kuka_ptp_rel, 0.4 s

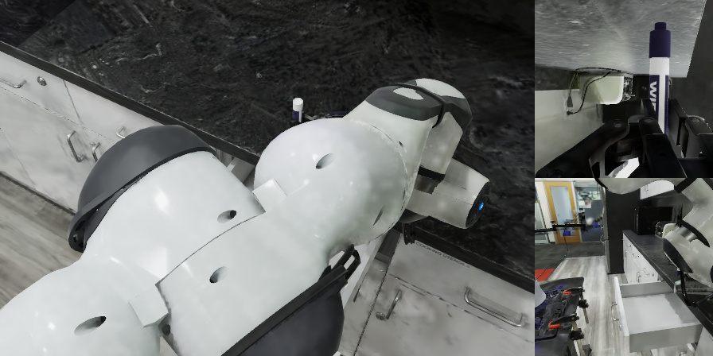R joints -37 45 18 -94 65 110 -135, 689 -20 95, 31 90 -30, -94 33 -1, 16. Camera 96 -271 814, 52 28 -81, 47 -88 0

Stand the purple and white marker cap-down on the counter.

PTP_REL {A1 -0.01, A2 0.85, A3 0.03, A4 0.19, A5 -0.08, A6 0.45, A7 -0.38}
GRIP(0.0)
